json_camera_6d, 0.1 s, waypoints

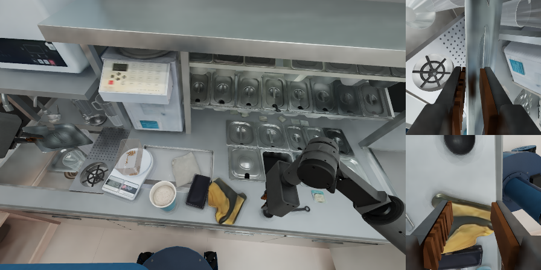R 212 231 572, -17 68 71, -22 68 -70, 28. L -573 13 575, 32 12 94, 51 -86 -7, 10. Base. Camera 908, 3 -59 -81
{"right": {"position": [0.212, 0.231, 0.572], "rotation": [0.962, 0.271, -0.033, -0.215, 0.678, -0.703], "gripper": 0.028}, "left": {"position": [-0.573, 0.013, 0.575], "rotation": [-0.795, -0.505, 0.336, 0.513, -0.856, -0.072], "gripper": 0.010}, "base": [0.000, 0.000, 0.000]}

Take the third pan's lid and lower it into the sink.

{"right": {"position": [0.258, 0.246, 0.591], "rotation": [0.993, 0.114, 0.034, -0.060, 0.727, -0.683], "gripper": 0.028}, "left": {"position": [-0.626, 0.011, 0.591], "rotation": [-0.873, -0.408, 0.268, 0.415, -0.909, -0.032], "gripper": 0.000}, "base": [0.000, 0.000, 0.000]}
